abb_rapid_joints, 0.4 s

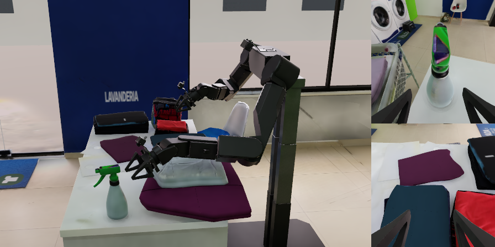R joints -18 44 47 -129 -29 -54 54, 401 -216 203, 81 8 -58, 8 -100 -2, 59. L joints 33 -32 -22 70 34 27 -30, 622 439 171, 85 33 -42, 35 -94 -1, 70. Camera 552 1788 853, -9 -94 -34, -100 10 0
T_ROB_R: MoveAbsJ [-17.6,44.4,46.7,-128.7,-28.9,-54.2,54.5], vmax, fine, tool0;
T_ROB_R: g_MoveTo 58.7;
T_ROB_L: MoveAbsJ [33.2,-31.6,-21.7,69.8,34.5,26.6,-30.0], vmax, fine, tool0;
T_ROB_L: g_MoveTo 70.5;

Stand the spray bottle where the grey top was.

T_ROB_R: MoveAbsJ [-17.0,46.3,45.5,-128.5,-30.5,-52.9,52.9], vmax, fine, tool0;
T_ROB_R: g_MoveTo 59.9;
T_ROB_L: MoveAbsJ [34.6,-30.5,-21.9,67.0,35.0,25.2,-28.8], vmax, fine, tool0;
T_ROB_L: g_MoveTo 72.0;
